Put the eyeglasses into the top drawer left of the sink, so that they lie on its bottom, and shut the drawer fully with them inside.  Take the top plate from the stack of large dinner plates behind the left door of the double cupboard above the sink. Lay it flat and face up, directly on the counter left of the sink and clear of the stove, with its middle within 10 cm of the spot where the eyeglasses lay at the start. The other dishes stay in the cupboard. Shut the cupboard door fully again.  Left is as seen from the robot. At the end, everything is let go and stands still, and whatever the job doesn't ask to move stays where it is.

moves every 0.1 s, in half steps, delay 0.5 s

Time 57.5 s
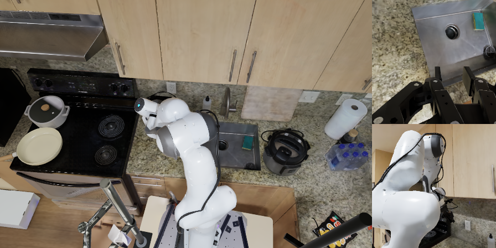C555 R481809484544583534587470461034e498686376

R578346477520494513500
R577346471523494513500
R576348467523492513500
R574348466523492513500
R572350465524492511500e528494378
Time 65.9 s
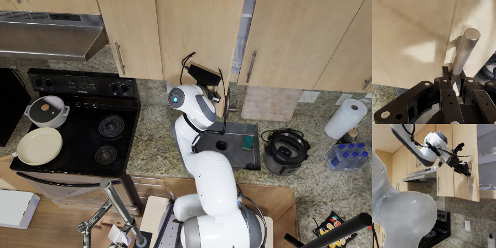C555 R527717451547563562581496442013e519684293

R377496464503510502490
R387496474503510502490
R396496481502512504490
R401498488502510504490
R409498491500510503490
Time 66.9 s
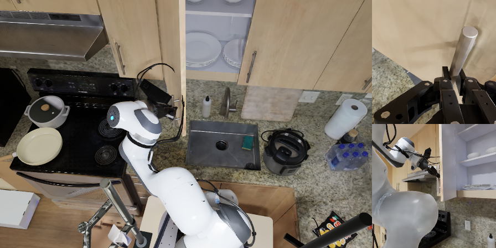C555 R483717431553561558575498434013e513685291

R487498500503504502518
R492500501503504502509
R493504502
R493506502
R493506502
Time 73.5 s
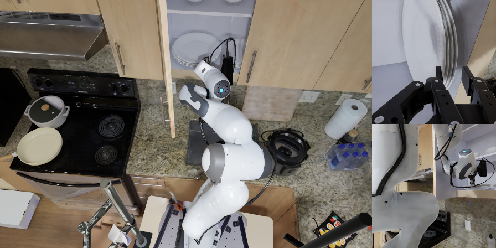C555 R519725507485546588508589455031e536675344

R503504512
R503506525
R502506537
R500500546
R498496549
R496490545
R495488539
R497486530
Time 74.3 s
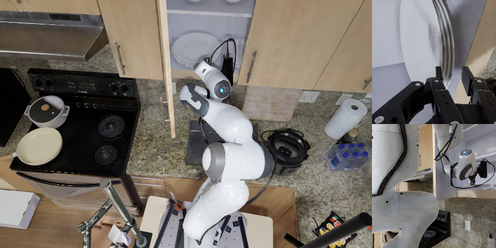C555 R520727507485547587508588454031e536675345

R499486524
R498486519
R499488514
R499488512
R500488510
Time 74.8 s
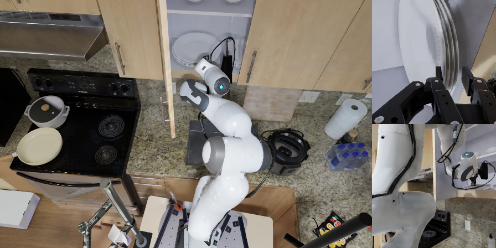C555 R520729513485547587507588454031e536676351

R500488510
R498490509
R498494506
hold
hold
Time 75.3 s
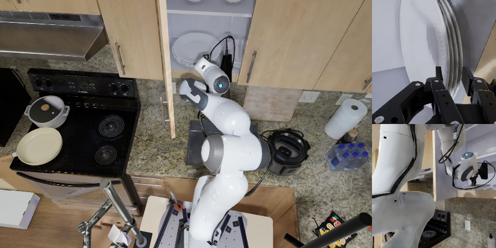C555 R519728515485547587507588454031e535677353

hold
hold
hold
R498504509
R498506519
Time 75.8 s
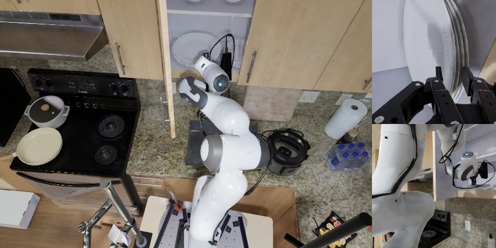C555 R519727516486546588508589455031e535677353

R496506522
R495502519
R496498515
R497496513
R500496510
R500498507
R499498504
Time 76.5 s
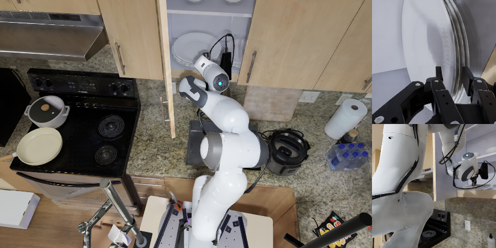C555 R519728518485546587508589454031e535677355

R498498503
R496494502
R496490502
R497484500
R497480500
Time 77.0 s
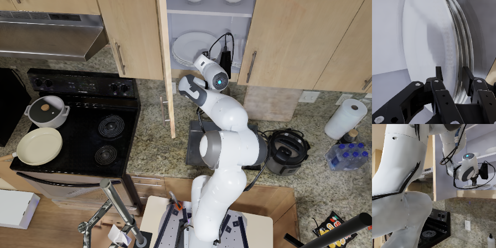C555 R519728520486546587508589454031e534678357

R499476502
R500476500
R500480500
R500486497
R501488496
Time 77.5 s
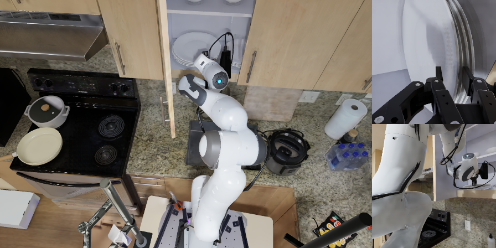C555 R519728520485547587508588454031e534677357

R502488497
R502488497
R502488497
R502490497
R501494498
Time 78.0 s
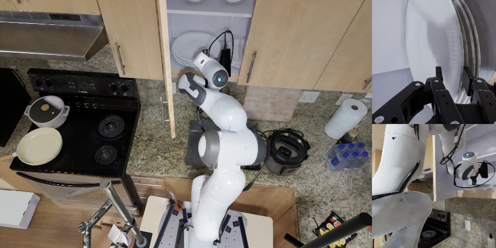C555 R518726521485547587509588454031e533677357

hold
R500506497
R500508497
R500508497
R500508497
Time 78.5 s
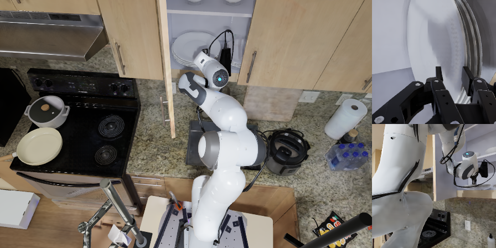C555 R519724521485546588509589455031e533677357

R500508497
R501508498
R501504498
hold
hold
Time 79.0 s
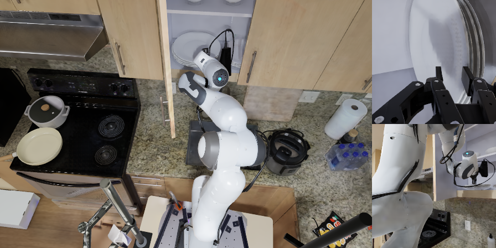C555 R519724521485546588508589455031e533677356

hold
hold
hold
R500500497
R500500493
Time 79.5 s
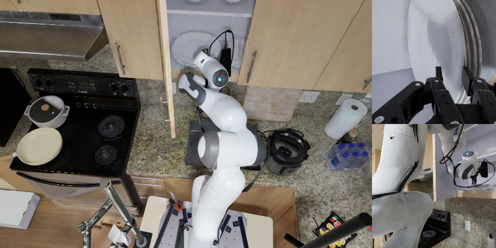C555 R519725520485546587508589454031e533677356

R500504490
R500506490
R500510493
R501512496
R500510500
R500506503
R502502504
R501500506
R499500504
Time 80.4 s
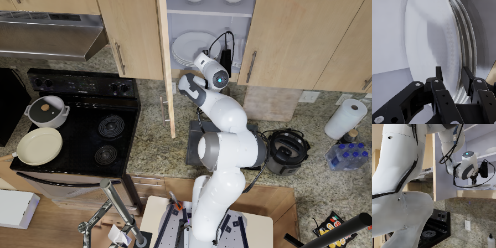C555 R519726519486547587508588454031e533677355

R498498506
R496498505
R498498503
hold
hold
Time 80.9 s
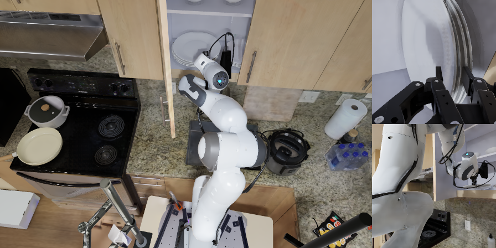C555 R519727519486548587508588453031e533677356

hold
hold
hold
hold
hold
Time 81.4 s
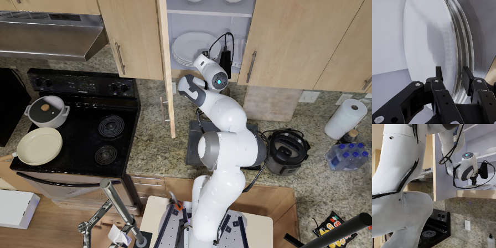C555 R519727519486546587508589454031e533677356

hold
hold
hold
R498500503
R498498506
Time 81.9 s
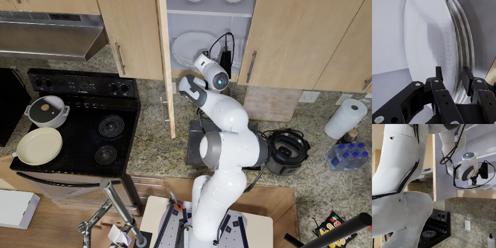C555 R519727519485546588507589454031e534677356

R498498509
R500496513
R503494512
R503490512
R504488511
R504488511
R503486510
R503484510
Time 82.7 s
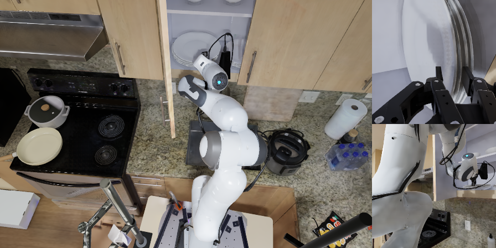C555 R518728520485546587508589454031e534677357

R501482508
R501480511
R501478511
R503480510
R503480510
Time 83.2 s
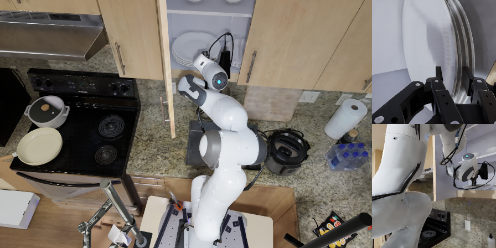C555 R518728520485546587508589454031e534678358

R503478510
R501480508
R502484507
R502484507
R502484507
